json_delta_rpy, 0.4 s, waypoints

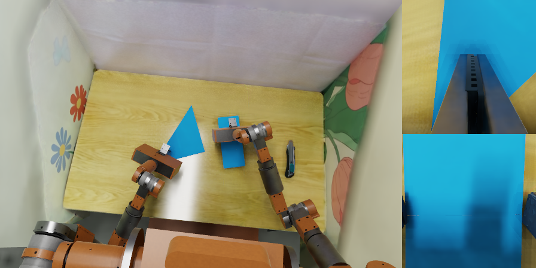R 489 -53 32, 36 8 -93, 21 -98 -1, 83. L 378 181 18, 49 -18 -86, -35 -94 0, 0. Camera 72 36 1247, 31 2 -95, 11 -99 2

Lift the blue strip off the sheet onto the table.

{"right": {"position": {"x": -0.8, "y": -1.7, "z": -11.6}, "rotation": {"roll": -0.1, "pitch": 0.0, "yaw": 0.1}, "grip": 0.88}, "left": {"position": {"x": -1.0, "y": 0.9, "z": -2.0}, "rotation": {"roll": 0.5, "pitch": 0.7, "yaw": -0.1}}}
